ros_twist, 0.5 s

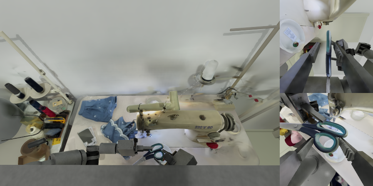R 222 -70 142, 56 49 -66, 67 -74 1, 51. L 257 -21 128, -1 -100 -1, -1 -1 100, 30. Base. Camera 80 -2 832, 60 4 -80, 1 -100 -4

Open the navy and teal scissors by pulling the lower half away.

right_twist: {linear: {x: -0.006, y: -0.002, z: -0.004}, angular: {x: 0.01, y: -0.01, z: 0.00}}
right_gripper: {position: 0.009}
left_twist: {linear: {x: 0.000, y: -0.032, z: 0.006}, angular: {x: -0.02, y: 0.00, z: -0.02}}
left_gripper: {position: 0.000}
cmd_vel: {linear: {x: 0.000, y: 0.000}, angular: {z: 0.000}}
